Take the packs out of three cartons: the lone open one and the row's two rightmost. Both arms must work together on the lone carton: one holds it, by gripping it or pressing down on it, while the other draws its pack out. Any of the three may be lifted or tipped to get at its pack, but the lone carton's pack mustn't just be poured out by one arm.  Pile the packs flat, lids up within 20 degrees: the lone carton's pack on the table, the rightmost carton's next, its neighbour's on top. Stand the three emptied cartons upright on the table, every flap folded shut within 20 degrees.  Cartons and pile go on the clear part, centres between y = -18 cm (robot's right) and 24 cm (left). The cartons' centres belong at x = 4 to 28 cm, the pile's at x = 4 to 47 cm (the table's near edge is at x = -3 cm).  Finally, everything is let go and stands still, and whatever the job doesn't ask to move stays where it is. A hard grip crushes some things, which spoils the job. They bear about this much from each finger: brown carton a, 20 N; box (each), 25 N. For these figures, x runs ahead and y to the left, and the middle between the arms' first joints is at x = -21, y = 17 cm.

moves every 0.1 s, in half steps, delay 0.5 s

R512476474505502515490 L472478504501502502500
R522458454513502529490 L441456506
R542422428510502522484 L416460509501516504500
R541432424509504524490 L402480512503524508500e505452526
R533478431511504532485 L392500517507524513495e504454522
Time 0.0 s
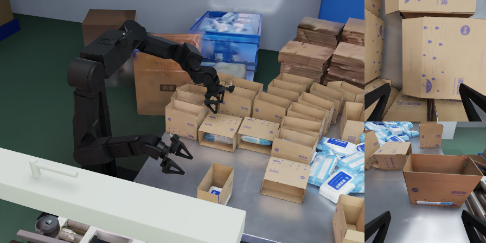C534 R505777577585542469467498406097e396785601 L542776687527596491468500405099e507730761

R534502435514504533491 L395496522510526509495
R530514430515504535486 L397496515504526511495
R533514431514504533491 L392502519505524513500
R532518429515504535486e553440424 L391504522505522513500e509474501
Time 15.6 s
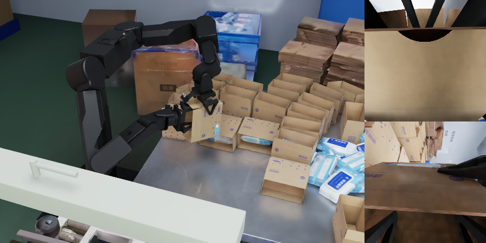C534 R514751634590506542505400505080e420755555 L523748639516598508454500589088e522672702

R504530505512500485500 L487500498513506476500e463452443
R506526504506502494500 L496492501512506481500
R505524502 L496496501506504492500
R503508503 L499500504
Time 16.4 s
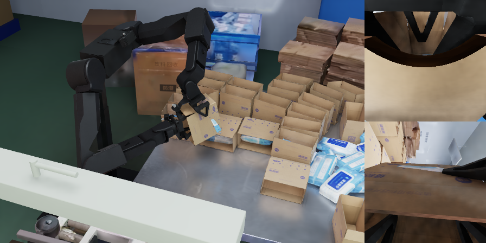C534 R513756633589483542484401495080e413762560 L520748637539590519456500590088e514661688

hold
hold
hold
hold
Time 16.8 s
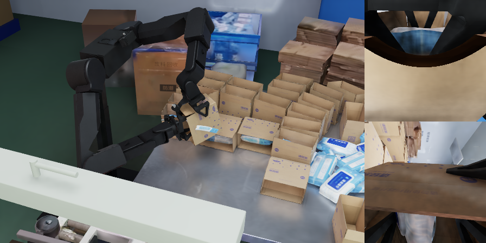C534 R514757633589484542485401495080e413763561 L520748637540590519456500590088e514660688

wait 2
R500514500495500510500
R503526501492500520500
R501522502491498522495
R497510503490498520495
R501494502490498519484
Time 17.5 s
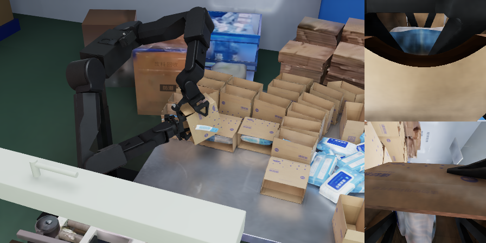C534 R514757633589484542485401495080e414763561 L520748638540590519457500590088e514660688

R503490503488496521485
R502492506488496521484
R503490503488498519485
R499486504495496510484
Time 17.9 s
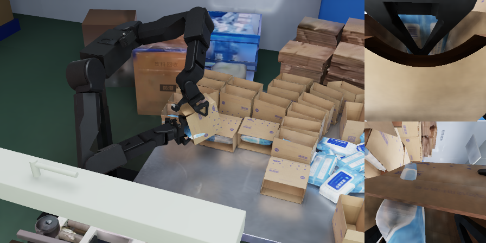C534 R514768634591505541505400502075e415762560 L520748638540590519457500590088e514660688

R500476506499496498484
R498480505501498497484
R498480505501498497484
R498480505501496497484
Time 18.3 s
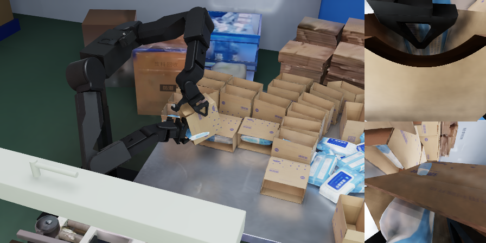C534 R515772633588526539524404511049e419759559 L520748638540589519457500590088e514660687

R498480505501496497484
R497482503501498497492
R498484505501498497492
R498488505501498497492
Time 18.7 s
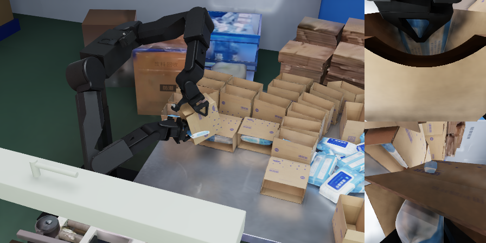C534 R516772633588528539525404512031e421758558 L520748638540589519457500590088e514660687

R499494503
R499496503
hold
hold
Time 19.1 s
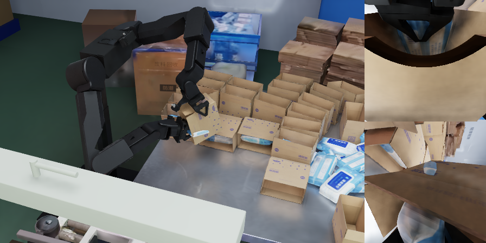C534 R516770634588527540524404512031e421758558 L520748638540589519457500590088e514660687

hold
hold
hold
R480494490
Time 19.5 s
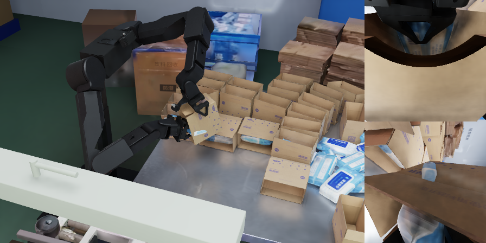C534 R515769634588526540524404512030e420756556 L520748638540589519457500590088e514660687

R459488481
R437488473
R432494471
R417506464
R406506457499500504490
R400510451496502508490
R401510448496502506490 Le494492496
R403506449498502505490 Le494492496
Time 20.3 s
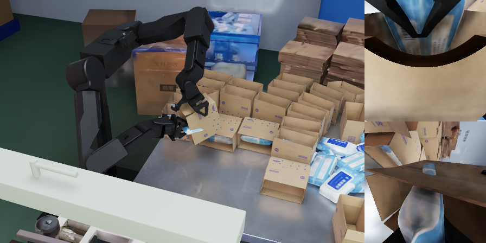C534 R507765630588525541522403512030e413752552 L519748638540590519457500590088e514660687

R403512443494504506490 L504498501
R413514440494504508490
R419516440498504511490
R449518429509508518490
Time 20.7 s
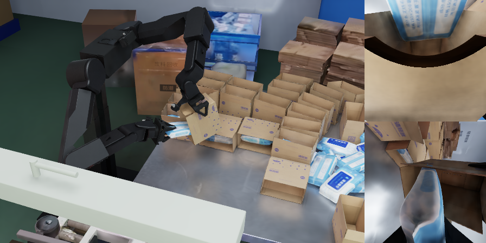C534 R488765623587526542524403511030e396742544 L519748638539590519457500590088e514660687

R471524423520510527490
R503528408526514531490
R521538391529518539490
R532536389528520537490 L472506504488506515500
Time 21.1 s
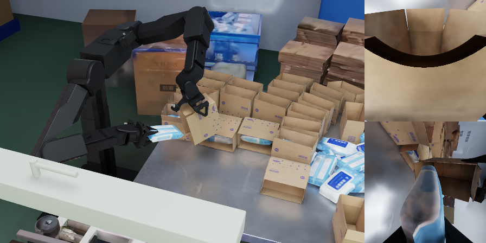C534 R470764613586528542527404509029e383725538 L519748638540590519457500590088e513659687

R540526392529520534490 L441512508474514528500
R546526407530520536490 L419516518469516539500
R553528415530520536490 L409524524472518542500
R566524434531522534490 L407524518471518538500
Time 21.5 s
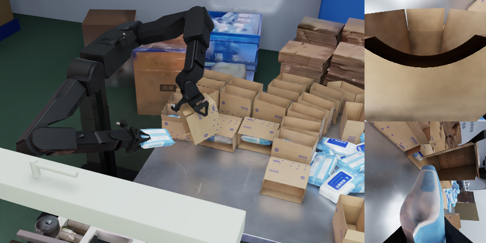C534 R466767603580537547550416481029e379710535 L520748638540589519457500590088e514660689

R573526449533524533490 L409518518469518539500
R581524471535524534490 L416518521468512537500
R586526478534524537490 L422518519469508532500
R592526490535524534490 L424518519470504530500
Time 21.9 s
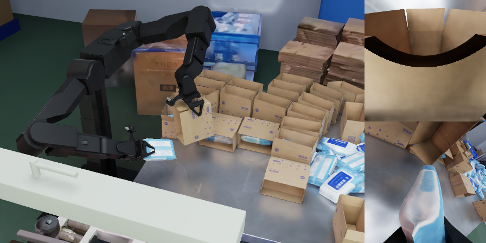C534 R473771590572546552569447452029e382708534 L507751638520598495466512593088e520666702

R591530499537524538490 L426516518470498528500e512594574
R589536506538522540490e573582525 L433518520470492523500e505596575
R589538511538522540490e576578528 L433520522470486523500
R589536511538524540490 L440518521471482519500
